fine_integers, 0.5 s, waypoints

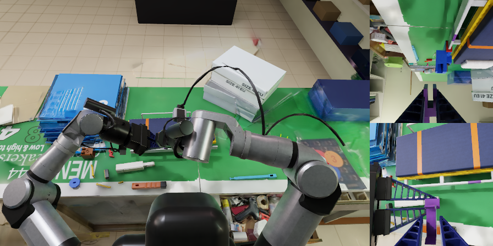R 400 23 243, 49 33 -81, 4 -93 -35, 23. L 419 44 194, 2 -77 -64, 100 6 -4, 15. Camera -5 -1 922, 59 -6 -81, -4 -100 4
40027,2275,24335,-26862,777,-7178,2299,41926,4392,19407,16322,17628,-8116,1480

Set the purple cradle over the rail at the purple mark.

40691,2789,23119,-26870,804,-7153,2354,41927,4400,19381,16348,17628,-8104,0
